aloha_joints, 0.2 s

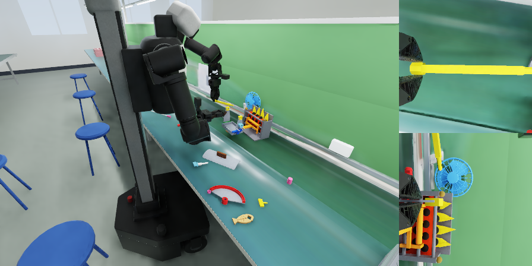R joints 161 -164 -94 -91 -14 -12 -73, 381 86 144, 99 14 0, 14 -99 3, 3. L joints 66 115 52 -114 57 60 -30, 402 336 134, 4 -8 -100, -90 -44 0, 18. Camera -78 -940 647, 23 83 -51, 96 -27 0
[1.152, 2.012, 0.907, -1.984, 0.998, 1.045, -0.518, 0.19, 2.806, -2.870, -1.643, -1.590, -0.251, -0.202, -1.280, 0.03]

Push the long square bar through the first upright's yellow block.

[0.988, 2.047, 0.774, -2.169, 0.877, 1.023, -0.620, 0.03, 2.806, -2.870, -1.643, -1.590, -0.251, -0.202, -1.280, 0.00]
